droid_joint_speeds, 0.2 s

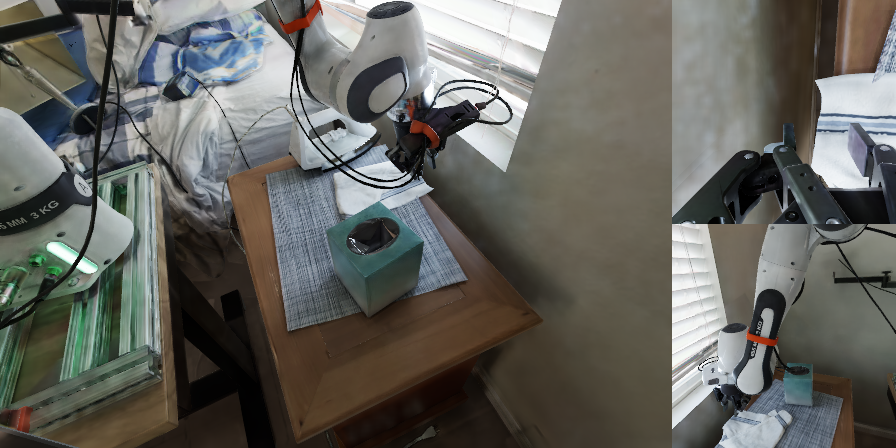R joints -7 51 3 -111 -18 175 -76, 641 -19 43, 23 0 -97, -97 4 -23, 43. Camera 287 -497 531, 18 65 -74, 91 -40 -13

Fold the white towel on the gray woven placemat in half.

[0.01, 0.12, -0.02, 0.08, -0.01, 0.04, 0.01, 0.50]
